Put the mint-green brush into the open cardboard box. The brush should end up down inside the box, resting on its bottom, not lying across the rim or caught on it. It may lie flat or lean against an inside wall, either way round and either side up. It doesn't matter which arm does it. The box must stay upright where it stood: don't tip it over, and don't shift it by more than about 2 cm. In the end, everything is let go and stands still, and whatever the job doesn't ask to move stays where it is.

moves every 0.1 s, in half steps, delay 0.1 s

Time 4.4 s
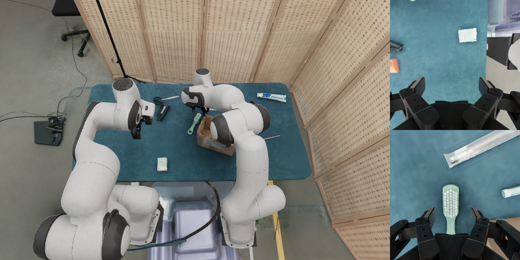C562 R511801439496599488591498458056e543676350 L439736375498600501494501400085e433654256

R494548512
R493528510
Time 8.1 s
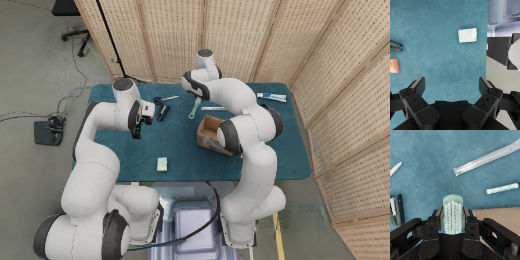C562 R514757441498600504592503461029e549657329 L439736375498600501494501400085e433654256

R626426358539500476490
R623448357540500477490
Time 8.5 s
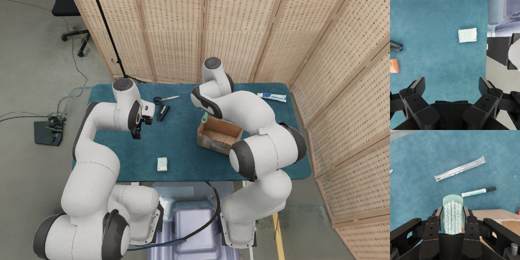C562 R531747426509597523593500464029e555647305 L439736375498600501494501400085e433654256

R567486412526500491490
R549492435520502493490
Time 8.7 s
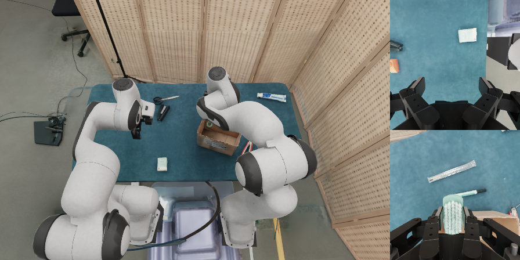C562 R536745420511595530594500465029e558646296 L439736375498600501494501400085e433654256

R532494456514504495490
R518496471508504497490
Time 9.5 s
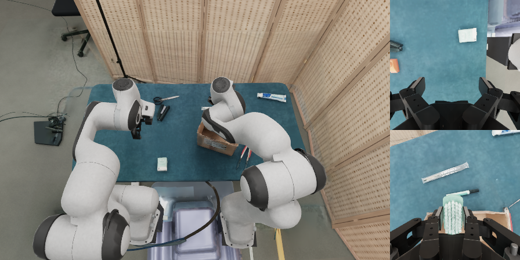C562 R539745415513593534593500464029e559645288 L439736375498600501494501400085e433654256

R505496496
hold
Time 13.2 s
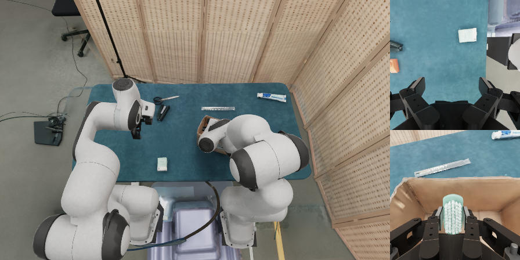C562 R535781402523573564594501465030e553647304 L439736375498600501494501400085e433654256

R510490517506504495490
R512490516506504495490
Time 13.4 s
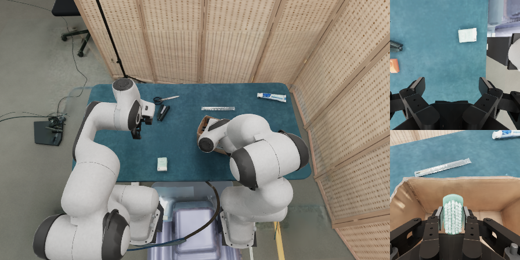C562 R535781402523573564594501465030e553647304 L439736375498600501494501400085e433654256

R512492516506504495490
R510494513506504495490
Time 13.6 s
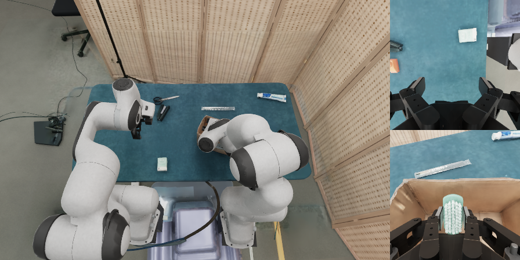C562 R535780403524572565594500465030e553647304 L439736375498600501494501400085e433654256

R506496508
R505498504
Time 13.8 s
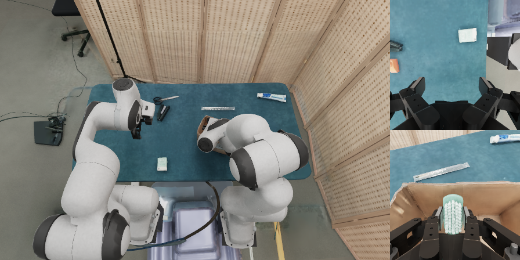C562 R536779404526571566593500464030e553647304 L439736375498600501494501400085e433654256

R503500500
hold
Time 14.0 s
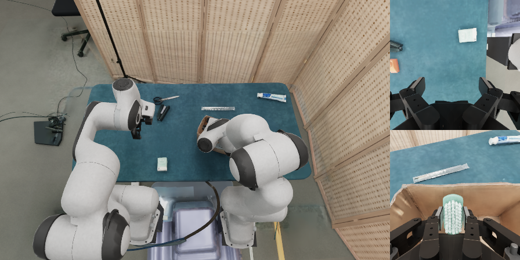C562 R536779404526571566593500464030e553647304 L439736375498600501494501400085e433654256

hold
hold
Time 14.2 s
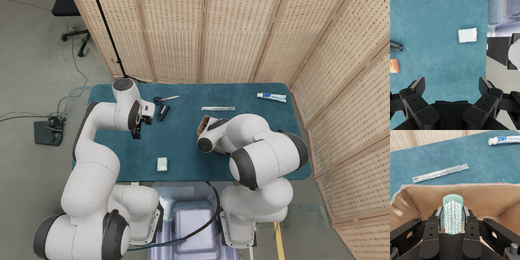C562 R536779404526571566593500464030e553647304 L439736375498600501494501400085e433654256

hold
R500500500500500500525
R500500500500500500525
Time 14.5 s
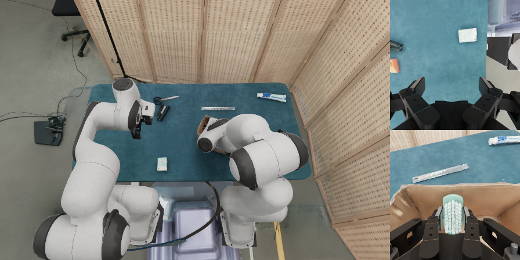C562 R536779404526571566593500464030e553647304 L439736375498600501494501400085e433654256

R500500500500500500525
R500500500500500500517
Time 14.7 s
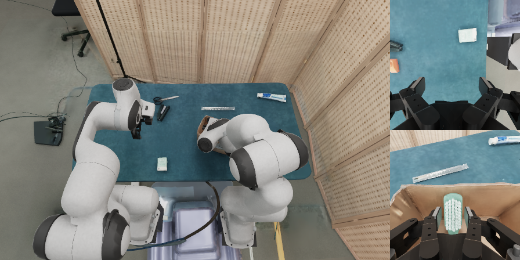C562 R536779404526571566593500464047e553647304 L439736375498600501494501400085e433654256

R498492497500500500508
R497482492
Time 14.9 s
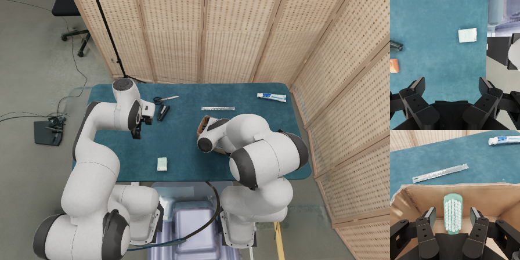C562 R536779404526571566593500464055e553647304 L439736375498600501494501400085e433654256

R495454486
R492426479
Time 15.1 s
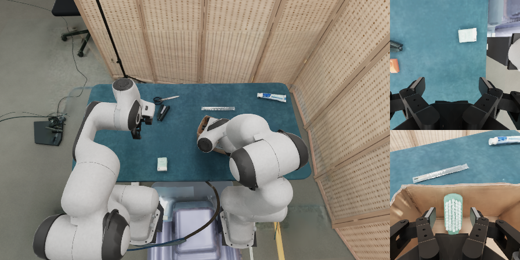C562 R536779404526570566593500463055e553647303 L439736375498600501494501400085e433654256

R491402474
R493388470
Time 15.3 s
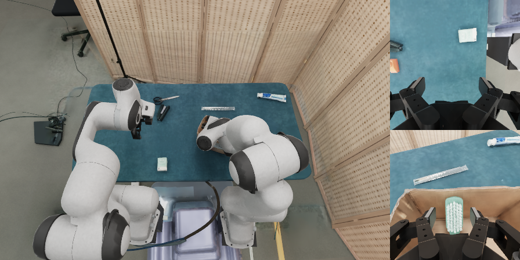C562 R535774404527571565592500462055e552646298 L439736375498600501494501400085e433654256

R497392470
R500404470
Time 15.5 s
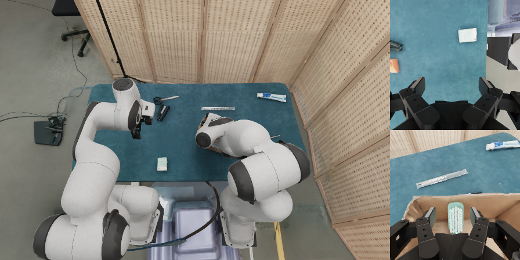C562 R534766404527571565592499462055e550646290 L439736375498600501494501400085e433654256

R501430472
R501450474
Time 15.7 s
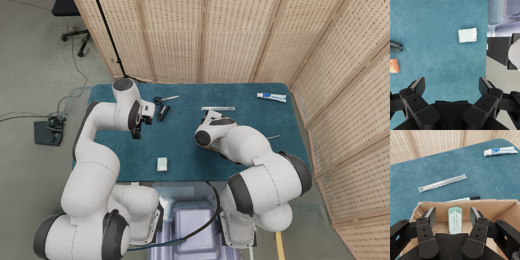C562 R535760403528570566592499462055e549646283 L439736375498600501494501400085e433654256

R500472477498494504500
R498484481498494504500
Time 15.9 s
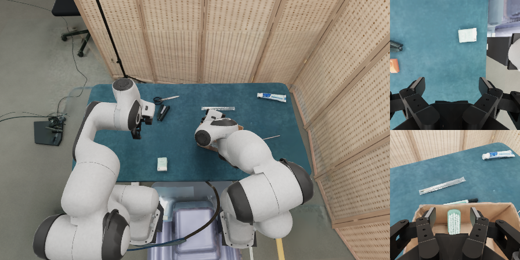C562 R535758403528569566592499462055e549646280 L439736375498600501494501400085e433654256

R497492482496496505500
R495494484496496505500
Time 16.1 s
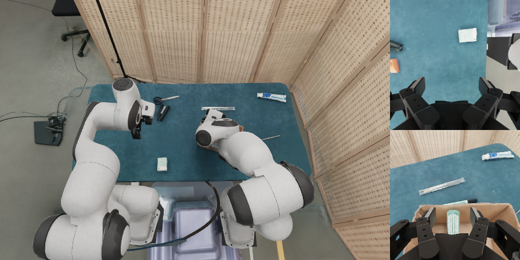C562 R535758402528569566592499462055e549646279 L439736375498600501494501400085e433654256

R494494485498496504500
R495492486498496504500
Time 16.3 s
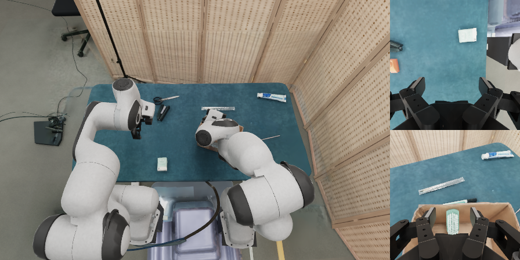C562 R535758402528570566593499462055e549646279 L439736375498600501494501400085e433654256

R496492488
R498492491
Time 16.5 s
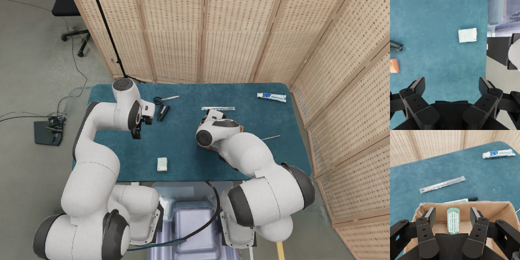C562 R535757401526571566593500463055e550646277 L439736375498600501494501400085e433654256

R499496496
hold
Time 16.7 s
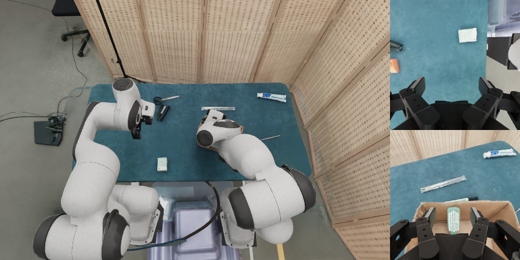C562 R535757401526571566593500463055e550647276 L439736375498600501494501400085e433654256

hold
hold
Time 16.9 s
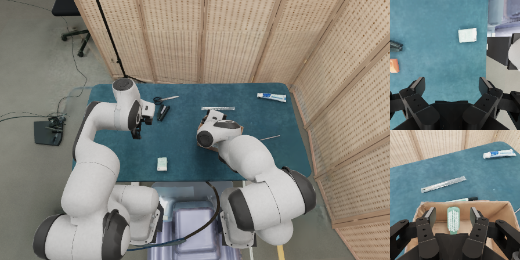C562 R535756400526570566593500464055e550647276 L439736375498600501494501400085e433654256

hold
hold
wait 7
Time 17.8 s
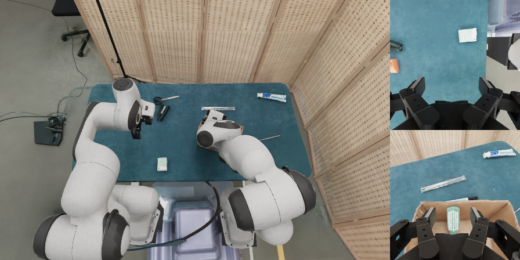C562 R535757400526571566593500464055e550647276 L439736375498600501494501400085e433654256

hold
R500498503
